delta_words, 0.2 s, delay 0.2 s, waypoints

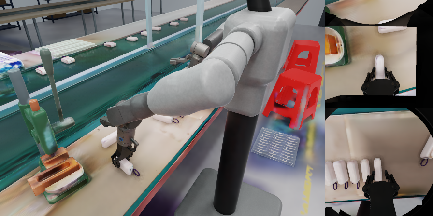R 115 581 1123, -24 96 16, 56 0 83, 39. L -160 614 617, -20 96 21, 72 0 69, 35. Camera 640, -1 52 85, 100 2 0

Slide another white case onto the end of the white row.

R right 10 up 10 away 60 tipnear 1 cw 5 tipright 1 open 13 L right 4 away 8 ccw 1 close 12
